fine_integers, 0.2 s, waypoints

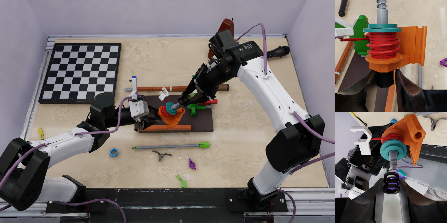R 259 -60 251, 0 64 -77, -50 -66 -56, 21. L 254 23 158, 23 -96 -14, -96 -21 -17, 25. Camera -165 -13 957, 48 1 -88, 0 -100 -1
25852,-6028,25084,-23708,6422,2354,2123,25354,2336,15796,14183,-13281,14107,2492

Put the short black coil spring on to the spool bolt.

25847,-5943,24429,-23751,6501,2535,1012,25363,2336,15794,14177,-13279,14117,1298
